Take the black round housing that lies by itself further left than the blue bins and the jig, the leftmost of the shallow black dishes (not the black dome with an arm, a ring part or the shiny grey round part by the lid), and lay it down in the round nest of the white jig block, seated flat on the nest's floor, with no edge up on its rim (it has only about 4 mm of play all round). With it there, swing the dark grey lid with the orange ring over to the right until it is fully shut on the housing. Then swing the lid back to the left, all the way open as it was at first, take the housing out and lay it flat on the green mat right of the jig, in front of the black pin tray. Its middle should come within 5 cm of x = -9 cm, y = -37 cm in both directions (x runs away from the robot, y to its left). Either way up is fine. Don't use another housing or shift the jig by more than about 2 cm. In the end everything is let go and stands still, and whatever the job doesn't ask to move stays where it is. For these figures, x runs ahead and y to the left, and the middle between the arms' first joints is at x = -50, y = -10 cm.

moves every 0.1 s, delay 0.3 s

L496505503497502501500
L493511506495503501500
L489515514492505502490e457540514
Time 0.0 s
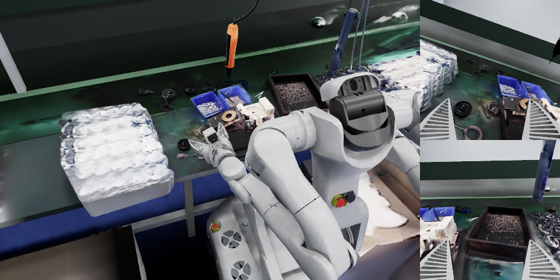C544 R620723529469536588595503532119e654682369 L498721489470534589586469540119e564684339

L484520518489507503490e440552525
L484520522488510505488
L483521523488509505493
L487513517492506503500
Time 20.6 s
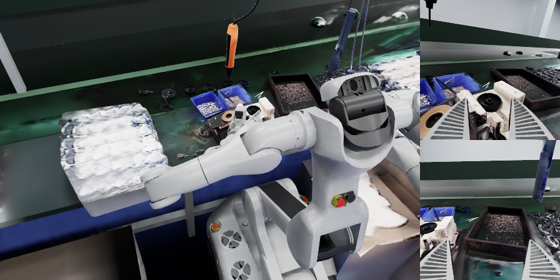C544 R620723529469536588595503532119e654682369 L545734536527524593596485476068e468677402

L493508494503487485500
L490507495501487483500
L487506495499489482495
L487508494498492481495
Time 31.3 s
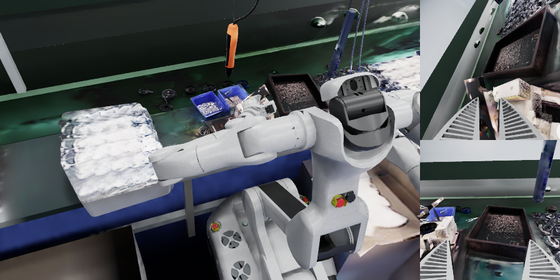C544 R620723529469536588595503532119e656682370 L558729550529535589544578455030e469679423

L496492496497491482500
L493491494498491482500
L491489493498491482500
L490491492497491482500
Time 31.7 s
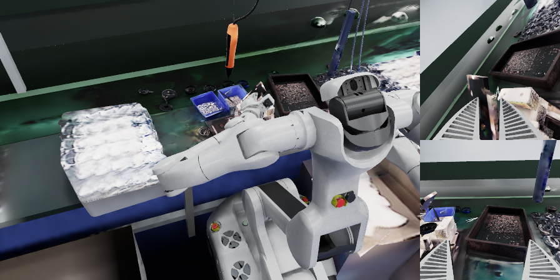C544 R620723529469536588595503532119e656682370 L555725550524533591567562460030e471685418

L489493492497491482500
Re506500501 L489493491498491482500
Re507500501 L489494491498491481500
L488496491498492481500
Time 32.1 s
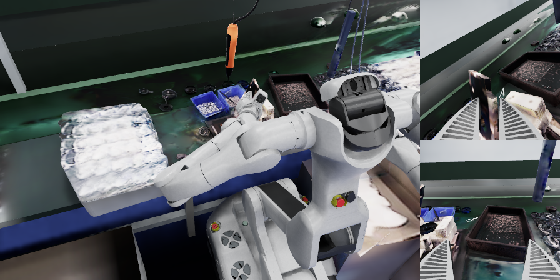C544 R620723529469536588595503532119e656682370 L549721548518531593586542470030e472688410

L486498491498492481500
L484501491498491482500e508508475
L483503492498491482500e509510475
L484505491497491481500
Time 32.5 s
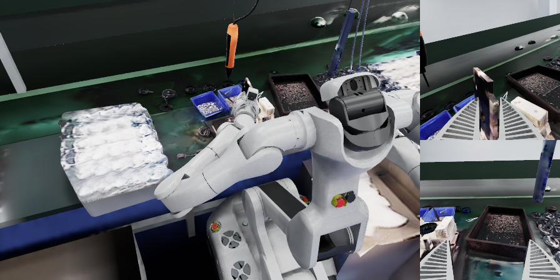C544 R620723529469536588595503532119e658682370 L542718545514528595597517481030e474689401

L483506491497491481500
L483507492498491481500
L483508492498491481500
R494501502499497499500 L483509492498491481500
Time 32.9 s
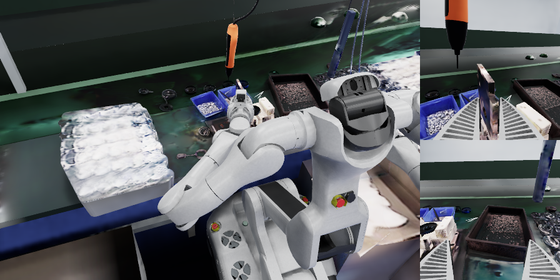C544 R620723529469536588595503532119e658682370 L535719542508528596599492494030e477692392

R488501505499493498500 L483510493498491481500
R477500509498488496500e522537529 L484512493498491481500
R470500512497484495500e527551546 L485512494499491481500
R465498514497482494492 L486513494500491481500e522516481
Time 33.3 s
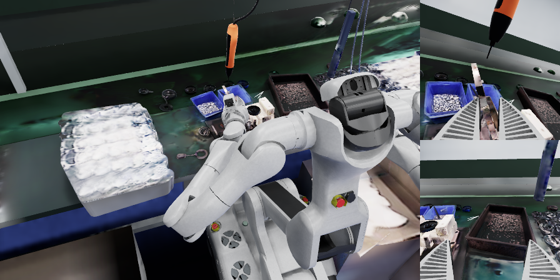C544 R619724529467537587594503534119e660685372 L527722539504529596594466507030e481694384

R465497516498482494492 L486513495500491481500e524517482
R465496517498481494493 L487515495500490481500
R467498517497481494500 L488515496500490482500
R469498518498482494494 L490517496500491481500
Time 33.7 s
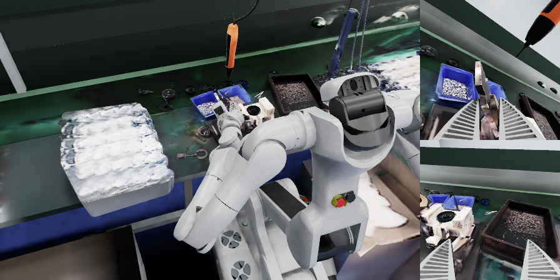C544 R608726533452545576584499554112e669702391 L521728537499530595580444518030e488699377

R470498518498482493500 L491517497500491481500
R469499517498482493494e522498590 L491518497500491481500
R469498517498482493500e521487586 L492518498501491481500
R473500519498483493494 L493520498501491481500
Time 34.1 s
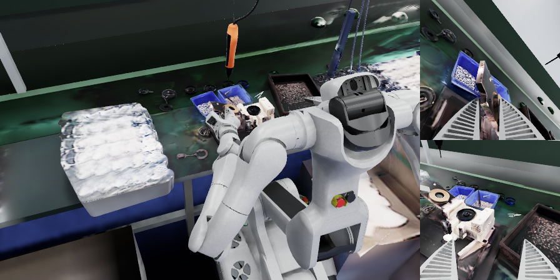C544 R595727538438553558567496575103e676715424 L517735535495531595560425528030e497705372

R473499519498483493500 L495521499501491481500
R472497520498482493494 L497521499501491481506
R472494522499482493500e505460572 L499520500501492482506
R473492525500483494494e499457568 L499512494500494487507
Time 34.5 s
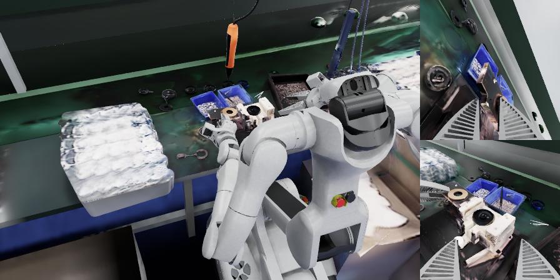C544 R581729542430562537544496590094e683711457 L515744534493533594535412533030e505709370

R474489527500484494500 L500504487500495491500e518500486
R474489526500486495494 L497492477501497495514e513491475
R476488526502490497500 L497486472501499498512
R477490518502492499500 L499487473500500499506
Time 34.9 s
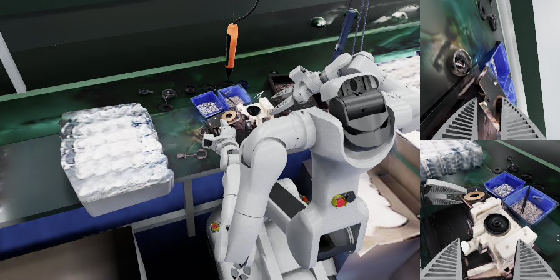C544 R569733545430570513518500598086e682699483 L515751532491534594512407535037e512711367

R481494511501493499500 L500490479
R484499508501496499500 L499490484500500500517
R487501506 L498491487501500500517
R489504501500498500500 L498492490501500500509
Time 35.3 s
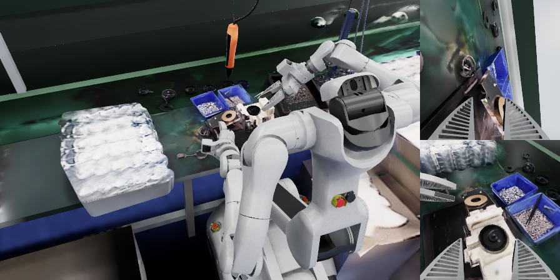C544 R560733551433574502503501600081e674691497 L514747522490534593509407535048e515706358

R491505501 L498493491
R492503502 L498493493
R494502501 L499494495
R495502501 L500494496
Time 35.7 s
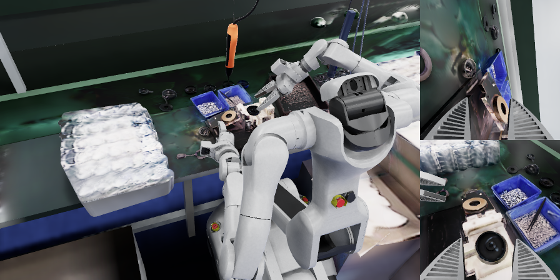C544 R555735552433574500500501600081e670691500 L513744517490534594509407535064e515702353

R495503501 L499494496
R495504501 L499494496
R495503501 L499494496
R497501501 L500495498
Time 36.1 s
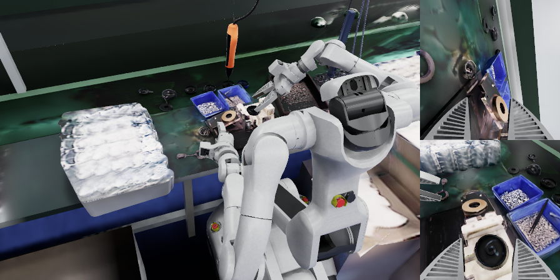C544 R553736552433574499500501600081e668692500 L512743515490534593509407535064e514700351

L500496500
L500496501
L500497501
L500497501
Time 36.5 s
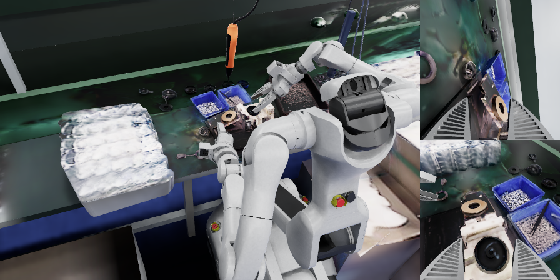C544 R552737552433574499500501600081e667692500 L512742514490534593509407535064e514699349

L500497501
L500497501
L500498501
hold
hold
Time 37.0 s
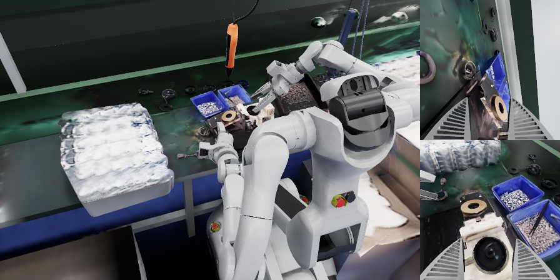C544 R551736552433574499500500600081e667692501 L512742514490534594509407535064e514699349

R500506501500499499500
R501510501
R500508500
R500508499
R500510498
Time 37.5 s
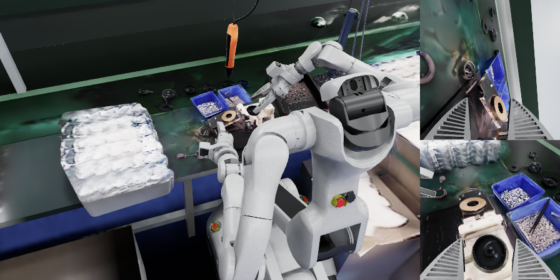C544 R552738553434575499499500600081e666692501 L512741514490534594509407535064e514699349

R500509498
R500508498
R500508498
R500507498
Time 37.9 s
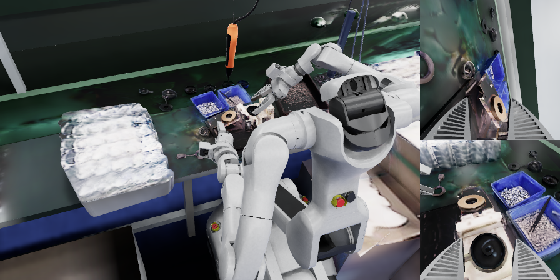C544 R552741553433575499499500600081e666693500 L512741514490534594509407534064e514699349

R500505498499500500465
R500503498499500500465
R500502498500499500485
R500502498500499500492
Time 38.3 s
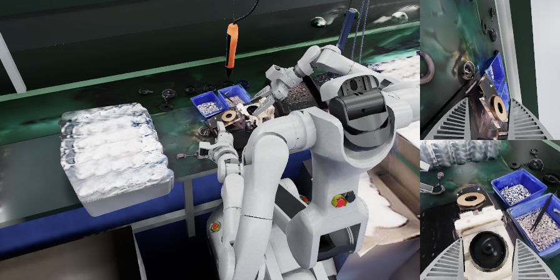C544 R552743553434575499499500600071e666694500 L512741514490534594509407534065e514699349

R500502498500500500492
R500502498499500500492
R500501498
R501501498
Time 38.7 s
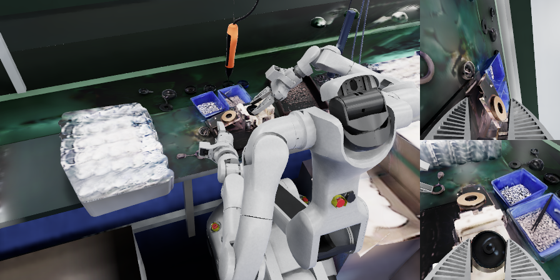C544 R551743553433575499499500600055e666694500 L512741514490534594509407534065e514699349

R501501498
R500501498
R500501498
R501501498
R501501498
R500501498
R500492498
R501483498
R511471496
R521464496
R531478494
R535492492
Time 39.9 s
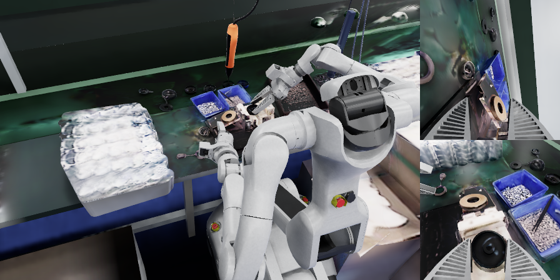C544 R552739552434575498498501600055e667692500 L512741514490534594509407534065e514699349

R536502489
R535503488
R536503488500500500490
R536503488
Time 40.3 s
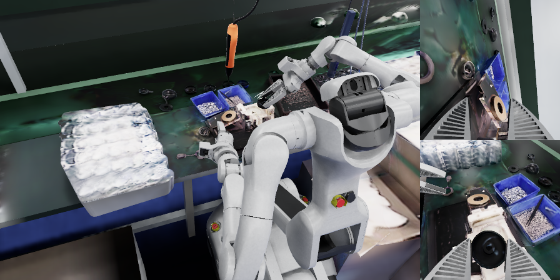C544 R564731550433575499499500600055e677688498 L512741514490534594509407534065e514699349

R536508488499502499490
R536510489499504499490
R536512488499504499490e525496469
R536516487499505499490e521501465
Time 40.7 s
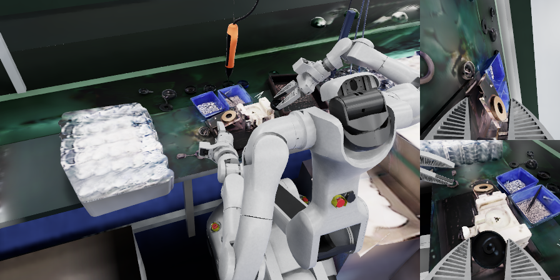C544 R578731547433574500500500600055e689684489 L512741514490534594509407534065e514699349

R535523482497506499490
R533525481496506499490
R532527482497507499490e509517461
R532527483497509500490e504525458
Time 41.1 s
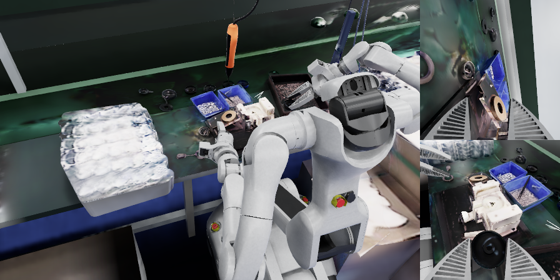C544 R592731547433574508509498600055e699682478 L512741514490534594509407534065e514699349

R530526482496510501490
R530527485496509500490
R530526488497509500490
R529523491498509500490
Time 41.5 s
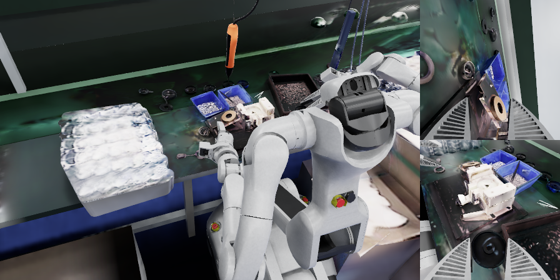C544 R606738545434574515520498598055e704687463 L512741514490534594509407534065e514699349

R520524492499507500490
R511523494500504500490
R506519496
R505516497499502500490
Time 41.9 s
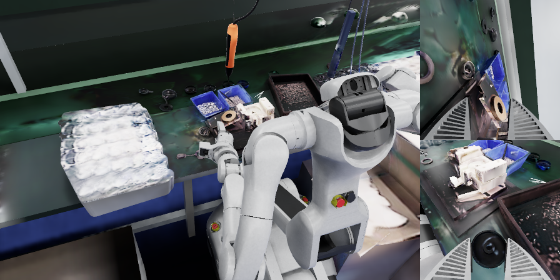C544 R618747542437574522533500594055e704692449 L512741514490534594509407534065e514699349

R505512499
R503508499
R501507499
R501507500
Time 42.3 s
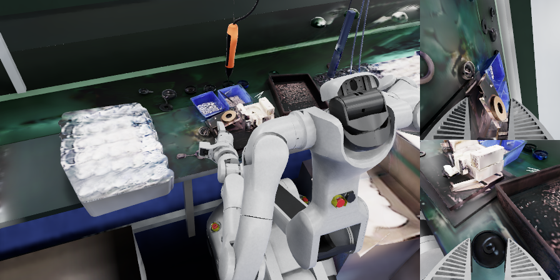C544 R621754541438575524536501593055e704694444 L512741514490534594509407534065e514699349

R501507500
R500506500
R500506500
R500506500
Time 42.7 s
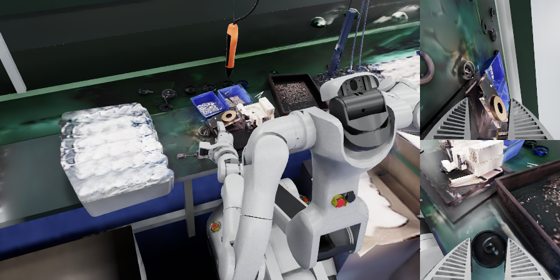C544 R621757541438575524537501593055e704694443 L512741514490534594509407534065e514699349

R500504501
hold
hold
hold
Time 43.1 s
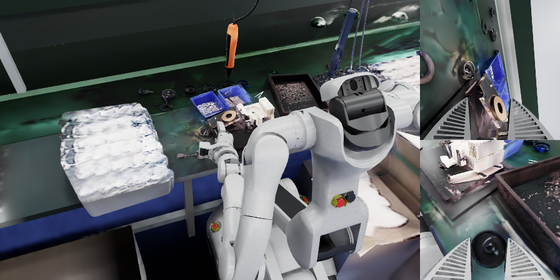C544 R621760540438575524537501593055e703695443 L512741514490534594509407534065e514699349

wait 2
R499500500501500500520
R500500500501500500520
R499500499500500501515
hold
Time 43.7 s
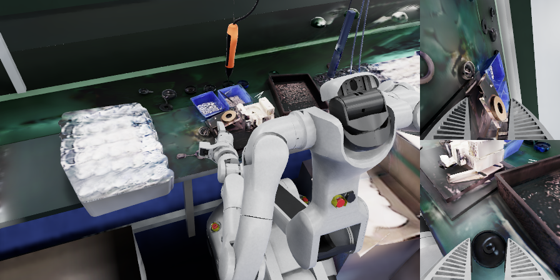C544 R622760541438575524537501593057e703695442 L512741514490534594509407534065e514699349

hold
hold
hold
R503492498
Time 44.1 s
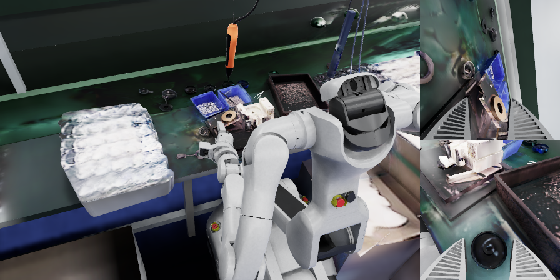C544 R621760541438574524537500593074e703695442 L512741514490534594509407534065e514699349

R507484497
R511474494499500500511
R515467491499500500511
R515468490499500499511
R513473490499500499507
R507486494
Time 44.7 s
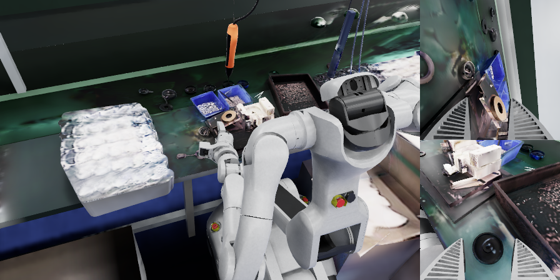C544 R625751540437574525537500593081e705693441 L512741514490534594509407534065e514699349

R501498496
R500500498
R500500499
hold
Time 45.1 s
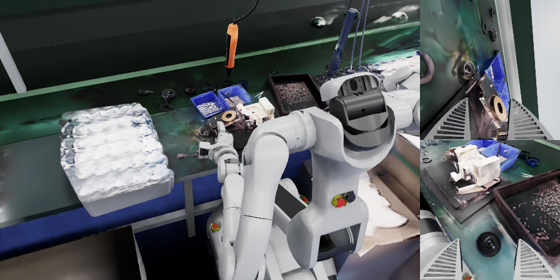C544 R629742538438574525536499593089e707690440 L512741514490534594509407534065e514699349

hold
hold
hold
hold
hold
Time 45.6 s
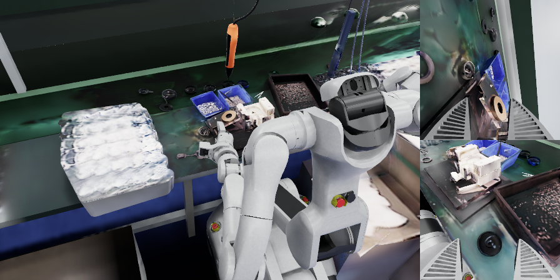C544 R629742538438575524536500593089e707690440 L512741514490534594509407534065e514699349

hold
hold
hold
hold
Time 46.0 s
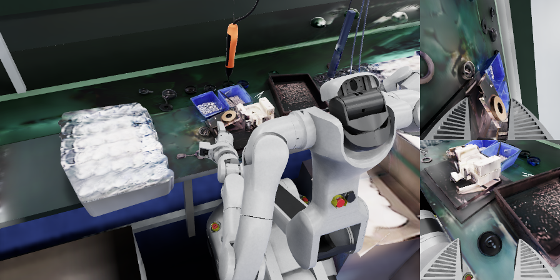C544 R629742538438575524536500593089e707690440 L512741514490534594509407534065e514699349

hold
hold
hold
hold
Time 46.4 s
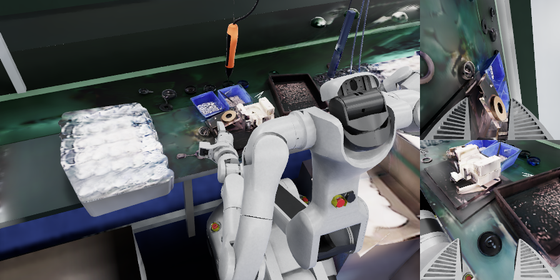C544 R629742538438575524536500593089e707690440 L512741514490534594509407534065e514699349

done
